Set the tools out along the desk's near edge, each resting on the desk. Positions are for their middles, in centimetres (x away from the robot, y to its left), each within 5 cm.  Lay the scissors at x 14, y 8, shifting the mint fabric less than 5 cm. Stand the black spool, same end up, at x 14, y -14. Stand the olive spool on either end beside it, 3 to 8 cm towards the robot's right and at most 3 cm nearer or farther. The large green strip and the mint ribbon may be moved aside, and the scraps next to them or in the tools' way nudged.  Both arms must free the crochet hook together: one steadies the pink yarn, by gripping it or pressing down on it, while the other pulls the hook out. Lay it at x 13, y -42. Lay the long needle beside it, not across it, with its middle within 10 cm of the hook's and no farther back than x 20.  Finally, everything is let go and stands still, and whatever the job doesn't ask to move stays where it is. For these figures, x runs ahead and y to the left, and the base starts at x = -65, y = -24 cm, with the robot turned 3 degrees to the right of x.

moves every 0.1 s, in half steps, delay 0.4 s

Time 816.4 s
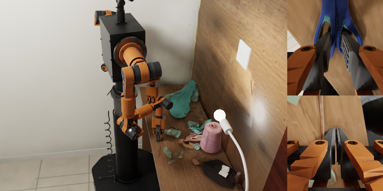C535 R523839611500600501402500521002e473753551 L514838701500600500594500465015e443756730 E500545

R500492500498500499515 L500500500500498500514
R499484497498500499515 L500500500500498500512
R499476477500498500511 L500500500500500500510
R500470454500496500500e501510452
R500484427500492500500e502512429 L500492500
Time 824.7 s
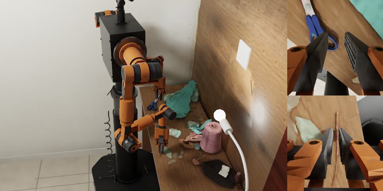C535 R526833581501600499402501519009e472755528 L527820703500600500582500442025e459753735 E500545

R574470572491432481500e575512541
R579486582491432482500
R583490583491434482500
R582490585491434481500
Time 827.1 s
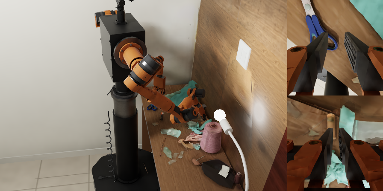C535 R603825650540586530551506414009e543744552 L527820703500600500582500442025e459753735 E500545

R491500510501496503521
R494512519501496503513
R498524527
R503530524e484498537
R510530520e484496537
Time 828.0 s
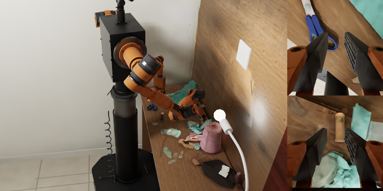C535 R603830656538587532553508416029e542743558 L527820703500600500582500442025e459753735 E500545

R509516505
R508516507
R505512506
R503506505
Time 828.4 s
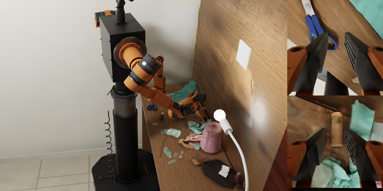C535 R606835656539587532553508415029e542742562 L527820703500600500582500442025e459753735 E500545

hold
hold
hold
hold
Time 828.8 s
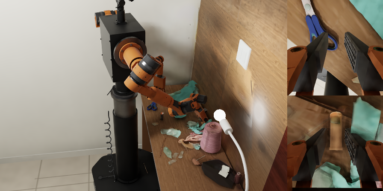C535 R607838657539587532553508415029e542741565 L527820703500600500582500442025e459753735 E500545

R500500500500498500483
R500500500500498500483
R500500500500500500489
R500500500500500500493
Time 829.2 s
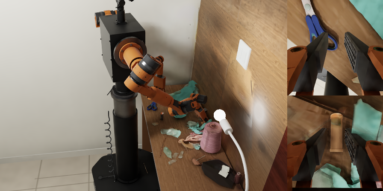C535 R608838657539587532553508415029e542741565 L527820703500600500582500442025e459753735 E500545

R500500500500500500493
R500500500500500500493
hold
hold
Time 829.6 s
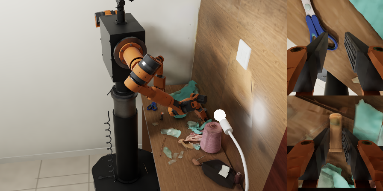C535 R608838657538586532554508416019e542741565 L527820703500600500582500442025e459753735 E500545

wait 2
R497492497
R493484496
R487472489
R481462481
R479454479
R476450478
R466452475
R460456473
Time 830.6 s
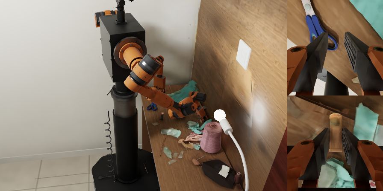C535 R605833657538586533554508416019e542743560 L527820703500600500582500442025e459753735 E500545

R467472477
R476484484e480514485
R488494492e483508495
R496500499
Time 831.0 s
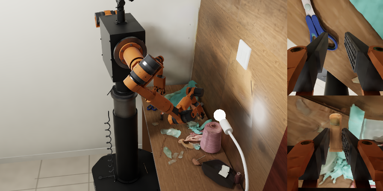C535 R598822652538586533554508416019e540746552 L527820703500600500582500442025e459753735 E500545

hold
hold
hold
R492498498503506505490
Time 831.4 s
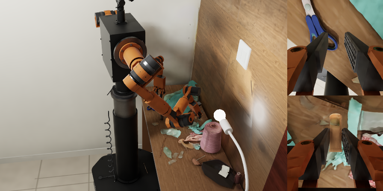C535 R594819649538587533554508416019e537748548 L527820703500600500582500442025e459753735 E500545

R484494497505512512490
R464484495512524527504
R446478491516536541500
R436476490518542548490
R432474491522544551490
R432476491524544552504
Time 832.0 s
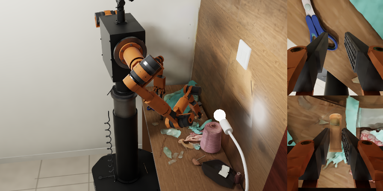C535 R592818648534588533546514412019e536749548 L527820703500600500582500442025e459753735 E500545

R429478492522546551500
R431486493522546551490
R432492497522544551490
R432500502521544553504
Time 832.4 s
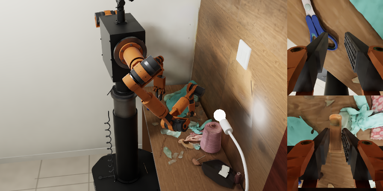C535 R578812647512591539506539408019e530751548 L527820703500600500582500443025e459753735 E500545

R432506504523546553500e413514497
R433514506524546552500e404512499
R434522510522546551490
R433528514521546553490
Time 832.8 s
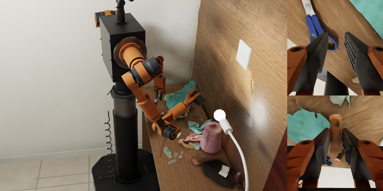C535 R563809645494585553458546422019e517755545 L527820703500600500582500443025e459753735 E500545

R434532515523546553504
R438538516522544551500
R440544519520542548500
R459548518513526531490
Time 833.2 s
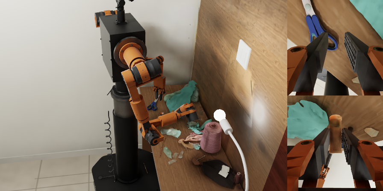C535 R549813647485569571419532451019e498757544 L527820703500600500582500443025e459753735 E500545

R479550519506512514490
R495540515503506505504
R497536510
R501524504
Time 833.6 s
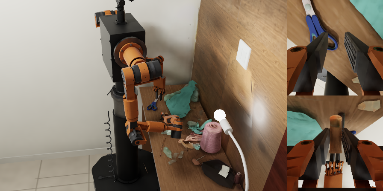C535 R536822650487552584402504482019e483755546 L527820703500600500582500443025e459753735 E500545

R501516503500500500490e514504490
R501510503e510504488
R501506498500500500504
hold
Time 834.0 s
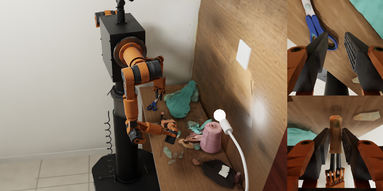C535 R534831653488550586401500486019e483755548 L527820703500600500582500442025e459753735 E500545

R500500500500500500490
hold
R500500500500500500504
R500502500500500500522
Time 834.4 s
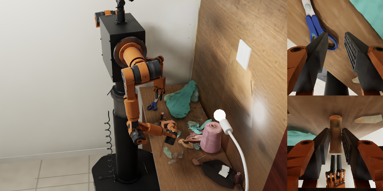C535 R535832654489549586401500487019e485755548 L527820703500600500582500442025e459753735 E500545

R500500500500500500521
R500500500500500500516
hold
hold
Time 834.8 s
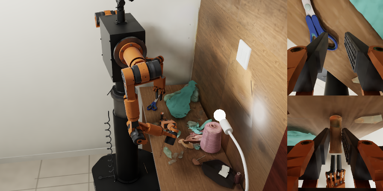C535 R535832654488550586401500487021e485755548 L527820703500600500582500442025e459753735 E500545

hold
hold
hold
hold
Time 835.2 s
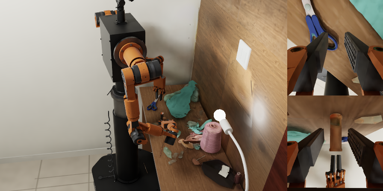C535 R535832654489550586401500487038e485755547 L527820703500600500582500442025e459753735 E500545

R501496496
R501492490
R501484477
R502476467
R497462457
R490448451
R485446436
R478450424
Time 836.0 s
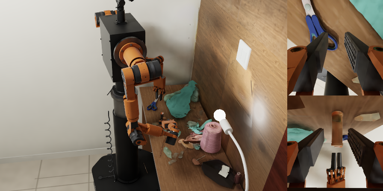C535 R536829651489549586401501487038e483756545 L527820703500600500582500442025e459753735 E500545

R476462404
R476472392
R475478387
R475476387
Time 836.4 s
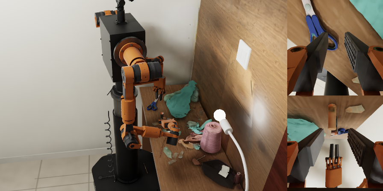C535 R533818639489549586401501487038e475755536 L527820703500600500582500442025e459753735 E500545

R476476385
R476478385
R477478394
R478480403
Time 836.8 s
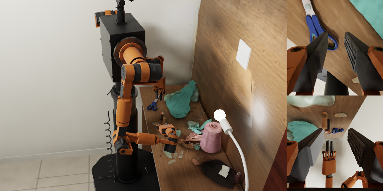C535 R528811616489549586401501487038e467752520 L527820703500600500582500443025e459753735 E500545

R486486433
R490492459
R495496482
R499500496
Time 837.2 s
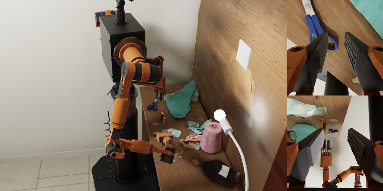C535 R523806592489549586401501487038e460747506 L527820703500600500582500443025e459753735 E500545

hold
hold
B497497500
B494493500
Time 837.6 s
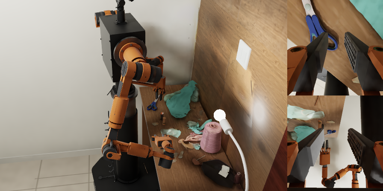C535 R521805584489550586401500487038e458743500 L527820703500600500582500443025e459753734 E500545

B491490500
B488488500
B486487500
B486487500
B485486500
B486486500
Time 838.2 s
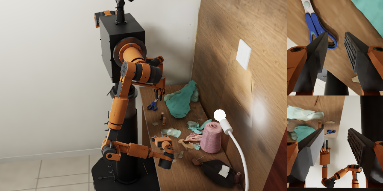C535 R521805583489550586401500487038e457743498 L527820701500600500582500443025e458753733 E500545

B486486500
B486486500
B485487500
B485487500
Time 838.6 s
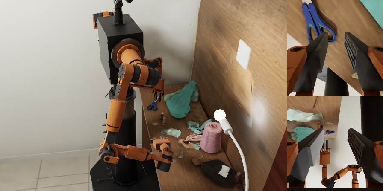C535 R519805578489550586401500487038e455743494 L524820697500600500582500443025e456753729 E500545

B485487500
B486486500
B486486500
B486486500
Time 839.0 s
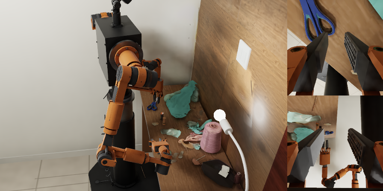C535 R516805574489550586401500487038e453743490 L522820692500600500582500443025e454753724 E500545

B486486500
B486487500
B485487500
B485487500
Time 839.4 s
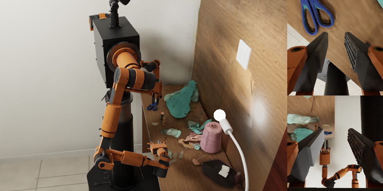C535 R514805570489550586401500487038e451743485 L520820688500600500582500443025e452753720 E500545

B485487500
B486486500
B486486500
B486486500
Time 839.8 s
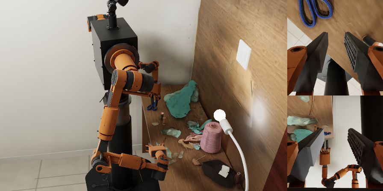C535 R512805565489550586401500487038e448743481 L518820684500600500582500443025e450753716 E500545

B486486500
B486487500
B486487500
B485487500
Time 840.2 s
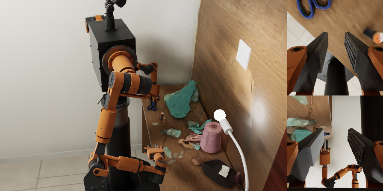C535 R510805561489550586401500487038e446743476 L515820679500600500582500443025e447753711 E500545

B485486500
B485486500
B486486500
B486486500
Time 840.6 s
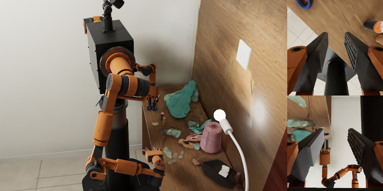C535 R507805557489550586401500487038e444743472 L513820675500600500582500443025e445753707 E500545

B486487500
B489490500
B492494500
B496497500
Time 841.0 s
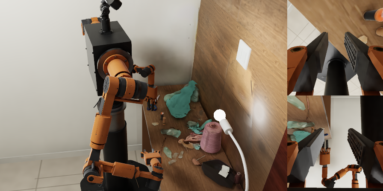C535 R505805552489550586401500487038e442743468 L511820670500600500582500443025e443753702 E500545

hold
hold
hold
L489502496500498500492
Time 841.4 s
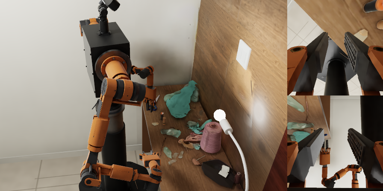C535 R503805549489550586401500487038e440743464 L509820667500600500582500443025e441753699 E500545

L477502493500494500492
L450504486496486501494
L429504480494480500500
L414508475495478503500
L408508473493476502500
L410520465491472501500
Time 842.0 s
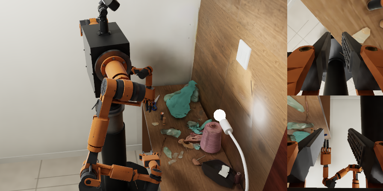C535 R503805549489550586401500487038e440743464 L506820666500600499584500446017e437754698 E500545

L415532458491470503500e397502448
L439552447491470503500e416502436
L461570437491468503500
L483578436491470501500
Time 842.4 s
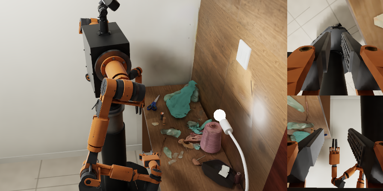C535 R503805549489550586401500487038e440743464 L488822660500600494592498462017e419756693 E500545

L497582438491472501500
L502582440491474501500
L503582438491474501500
L503584438493472502500
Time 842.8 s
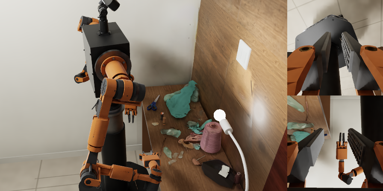C535 R503805549489550586401500487038e440743464 L477834648501599488599498485017e403756681 E500545

L503582438493472502500e507498433
L505578439492478499500
L506576441494482500500
L507570446497488501500
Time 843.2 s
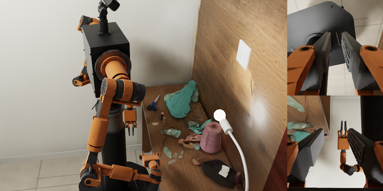C535 R503805549489550586401500487038e440743464 L477852635503598482600498506017e401756670 E500545

L511562447498494499500
L514560450e552506489
L513558452e561506494
L511554457
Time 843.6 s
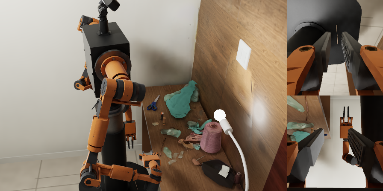C535 R503805549489550586401500487038e440743464 L476870622505597478598500522017e405756658 E500545

L511550459
L512534470
L508518482e537502508
L502508492e520504515
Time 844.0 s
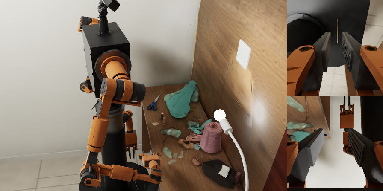C535 R503805549489550586401500487038e440743464 L478883612505597478597500524017e415757654 E500545

hold
hold
hold
R500514500e500514500 L500516500e502514501
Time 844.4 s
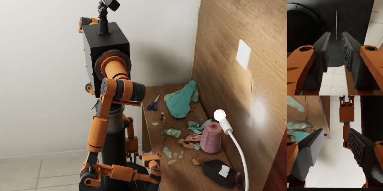C535 R503805549489550586401500487038e440744464 L481889605506597477597500524017e424757652 E500545

R500528500e500528500 L500530500e502528501
R500534500e500534500 L499534502e500534500
R500534500e500534500 L500534500e500534500
R500536500e500536500 L500536500e500536500
R500536500e500536500 L500536500e500536500
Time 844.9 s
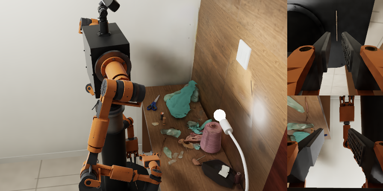C535 R503806549489550586401500487038e440745464 L480892605506597477597500524017e424759652 E500545

R500534500e500534500 L500534500e500534500
R500534500e500534500 L499534502e500534500
R500536500e500536500 L499536502e500536500
R500536500e500536500 L500536500e500536500
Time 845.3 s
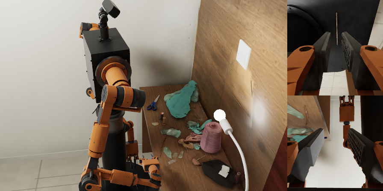C535 R503813549489550586401500487038e440752464 L480899606506597477597500524017e424766652 E500545

R502534501e500536500 L500534500e500536500
R500534500e500534500 L500534500e500534500
R500534500e498534499 L498536499e501534498
R500522500e500522500 L500524500e500524500
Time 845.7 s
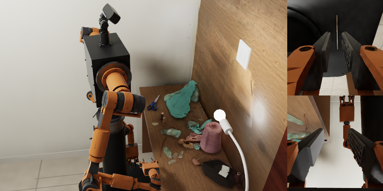C535 R503820549489550586401500487038e440759464 L480906606506597477597500524017e424773652 E500545

R500512500e500512500 L500510500e500512500
R500506500e498506499 L500504500e498508499
R500506500e498508499 L500506500e498510499
R500506500e499510497 L500506500e496512501
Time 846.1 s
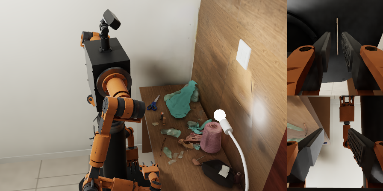C535 R503827549489550586401500487038e440765464 L480912606506597477597500524017e424779652 E500545

R500506500e498508499 L500506500e498510499
R500504500e498506499 L500504500e500508500
R499506502e498508499 L500506500e498510499
R500506500e499510497 L500506500e496512499
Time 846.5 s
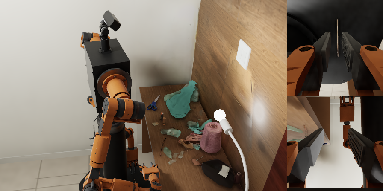C535 R504828548489550586401501487038e440767464 L480914606506597477597500524017e425781652 E500545

R500506500e498508499 L500506500e500510500
R500504500e500506500 L500506500e500508500
R500506500e498508499 L500506500e498510499
R500506500e498510499 L500504500e496512501
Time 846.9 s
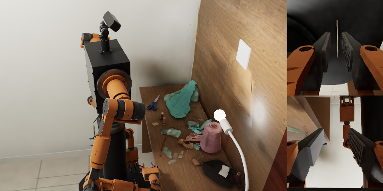C535 R504829549489550586401501487038e440768464 L481915606506597477597500524017e425782652 E500545

R500506500e498508499 L500506500e498508499
R500504500e501506498 L500506500e501508498
R500506500e499508497 L500506500e498510499
R500506500e498510499 L500506500e496512501
